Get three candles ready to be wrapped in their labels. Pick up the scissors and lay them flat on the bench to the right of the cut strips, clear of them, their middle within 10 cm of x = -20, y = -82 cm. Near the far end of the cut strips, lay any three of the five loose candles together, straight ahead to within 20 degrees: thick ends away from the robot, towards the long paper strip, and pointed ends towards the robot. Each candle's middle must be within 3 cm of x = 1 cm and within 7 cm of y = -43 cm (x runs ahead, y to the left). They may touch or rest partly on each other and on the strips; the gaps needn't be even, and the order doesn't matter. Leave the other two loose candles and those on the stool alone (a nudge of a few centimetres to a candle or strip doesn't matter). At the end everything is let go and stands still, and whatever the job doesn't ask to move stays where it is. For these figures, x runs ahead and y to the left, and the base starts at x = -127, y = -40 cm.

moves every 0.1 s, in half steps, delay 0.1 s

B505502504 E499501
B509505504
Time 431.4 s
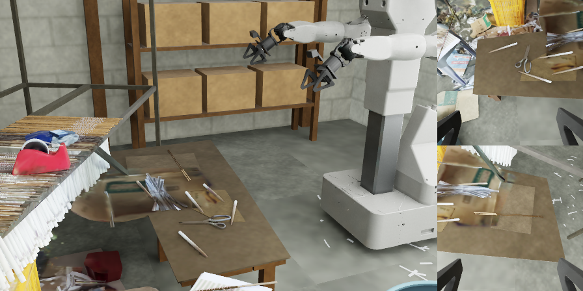C520 R533595802422561484469486594089e680565839 L581598663429564470472513595089e722565717 E500553

B513507504
B517509504
B518509504
B518509504
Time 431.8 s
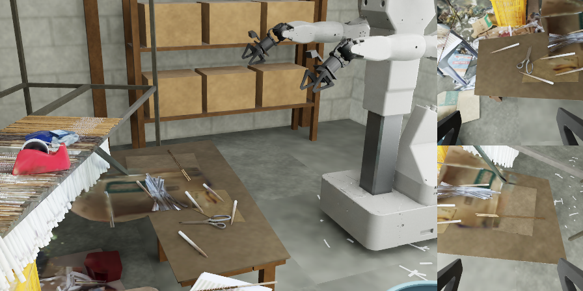C520 R530595798422561483469486594089e677565836 L579598660429564470471513595089e720565714 E500553

B518509504
B518510505
B518510505
B518510505
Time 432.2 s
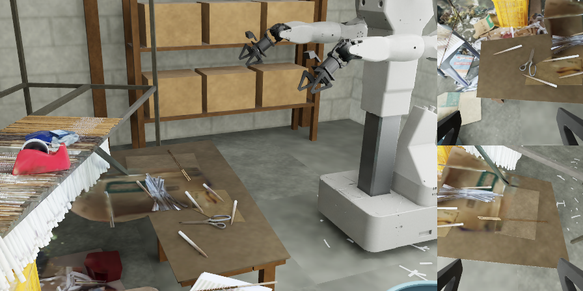C520 R527595794423561482468486594089e673565833 L577598656429564469470513595089e717565711 E500553

B518510504
B518509504
B519509504
B519509504
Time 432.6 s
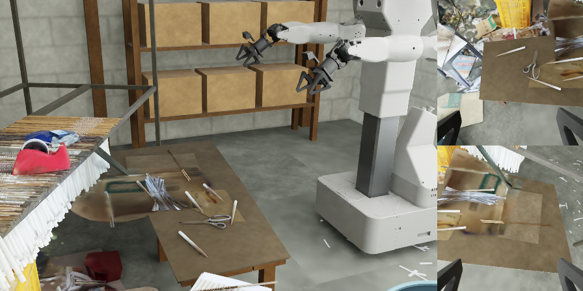C520 R524595788423561482467486593089e669565829 L575598651430564468469513594089e714565708 E500553

B519510505
B518510505
B518510504
B518510504
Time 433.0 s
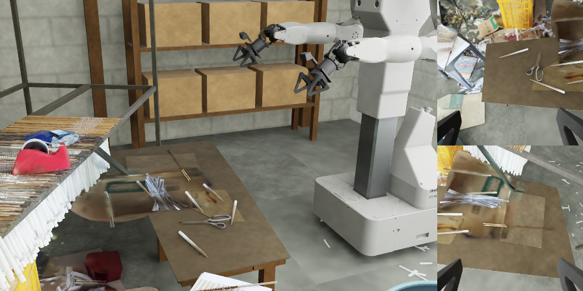C520 R520595783423561481466486593089e665565825 L572598646430564468468513594089e711565704 E500553

B518509504
B518509505
B518509505
B518509505
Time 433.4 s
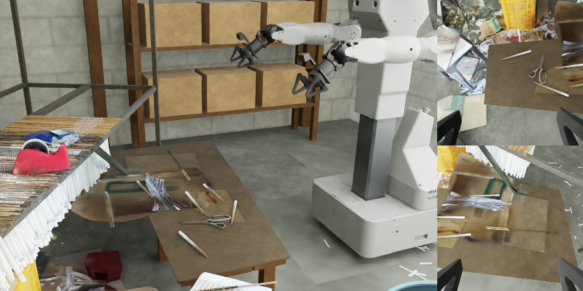C520 R516595778423561480465486593089e661565821 L570598641430564467468513594089e708565701 E500553

B519510504
B519510504
B519510504
B518510504
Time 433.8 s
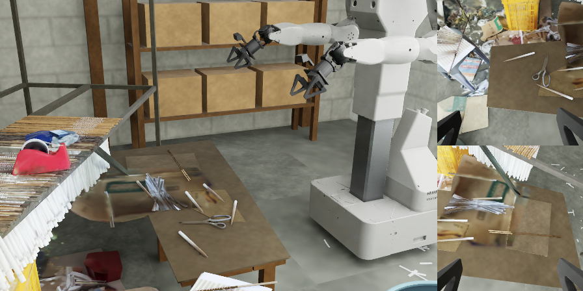C520 R512595772423561480465486592089e656565817 L567598636431564466467513593089e705565697 E500553

B518509505
B518509505
B518509504
B518509504
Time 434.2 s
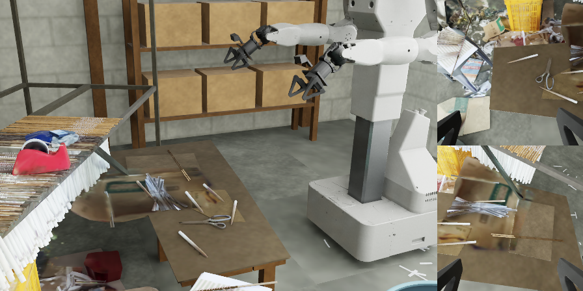C520 R509595767423561479464486592089e653565813 L565598632431564466466513593089e702565694 E500553

B518510504
B519510505
B519510505
B519510505
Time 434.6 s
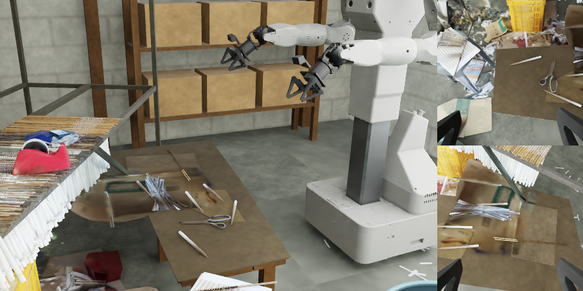C520 R506595762424561478463486592089e649565809 L563598627431564465465513593089e699565690 E500553

B519509504
B518509504
B518509504
B518509504
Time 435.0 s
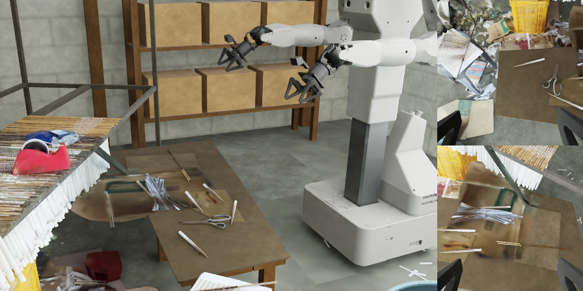C520 R502595756424561478462486592089e645565805 L560598622432564465464513592089e696565686 E500553

B518510505
B518510505
B518510505
B518509504
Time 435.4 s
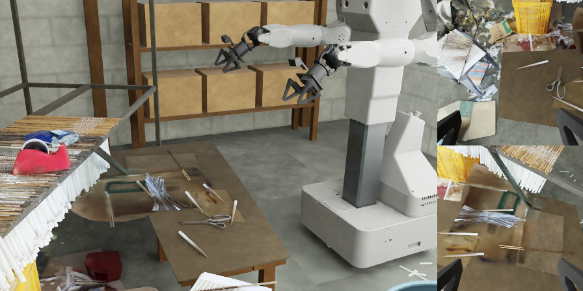C520 R498595750424561477461486591089e641565801 L558598617432564464463513592089e693565683 E500553

B519509504
B519509504
B519509504
B518510505
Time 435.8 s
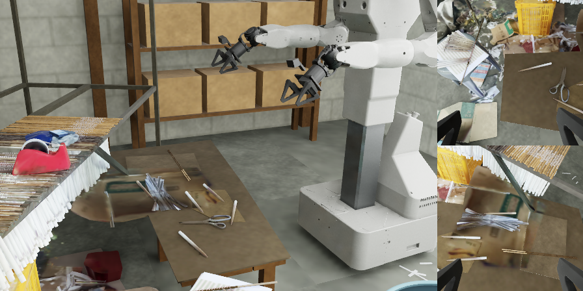C520 R495595746424561476461486591089e638565797 L556598613432564463463513592089e691565679 E500553

B518510505
B518510505
B518510504
B519509504
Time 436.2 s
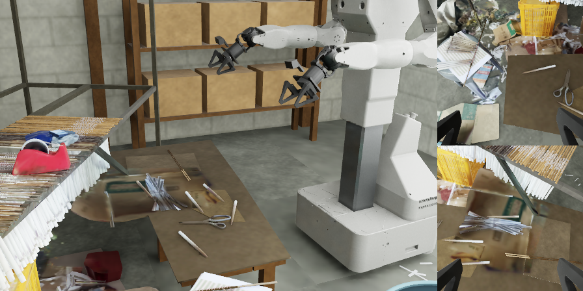C520 R492595740424561476460486590089e634565793 L554598607433564463462513591089e688565676 E500553

B519509504
B519509504
B518509505
B518510505
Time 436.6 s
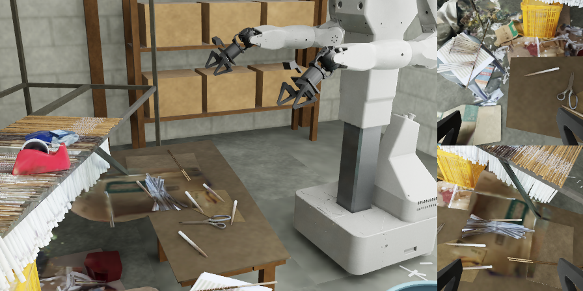C520 R488595734425561475459486590089e630565788 L551598602433564462461513591089e685565671 E500553

B518510504
B518510504
B519509504
B519509504
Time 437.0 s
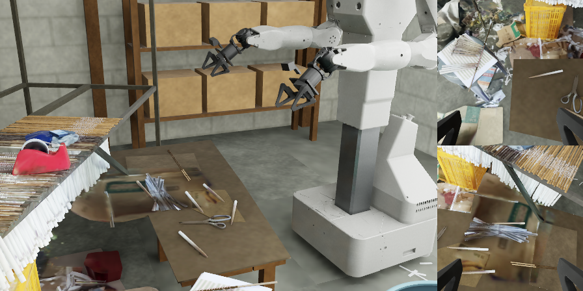C520 R485595729425561474458486590089e626565784 L550598597433564462460513591089e683565668 E500553

B518509505
B518509505
B518509505
B518509504
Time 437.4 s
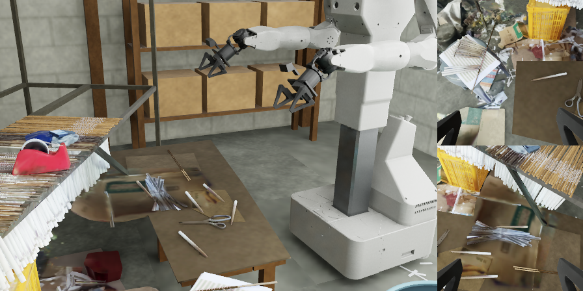C520 R482595723425561473457486589089e622565780 L548598592434564461459513590089e680565664 E500553

B519510504
B519510504
B519510504
B518509504
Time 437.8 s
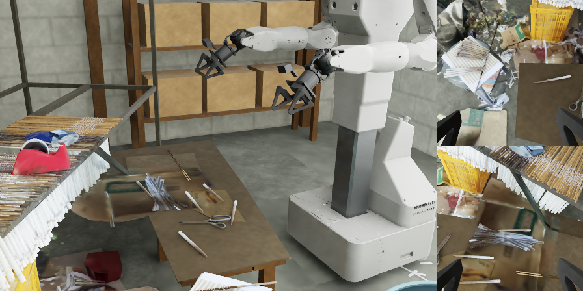C520 R479595718425561473456486589089e619565775 L546598587434564460459513590089e677565660 E500553

B518509505
B518509505
B518509505
B519510504
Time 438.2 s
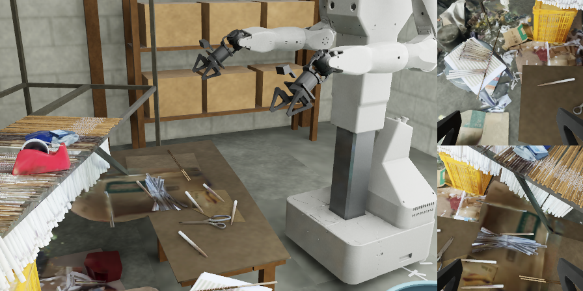C520 R476595712426561472456486589089e615565771 L544598582434564460458513590089e675565656 E500553

B519510504
B519510504
B518509505
B518509505
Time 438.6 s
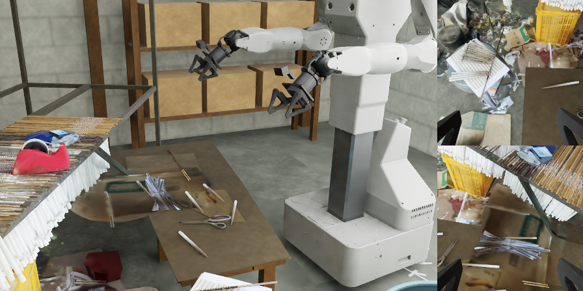C520 R473595706426561472455486588089e612565767 L542598577435564459457513589089e672565652 E500553

B518509504
B518509504
B519509504
B519509505
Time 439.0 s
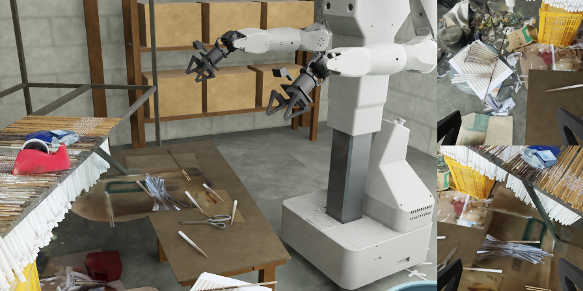C520 R470595701426561471454486588089e608565762 L540598572435564459456513589089e670565649 E500553

B519509505
B518510504
B518510504
B518510504
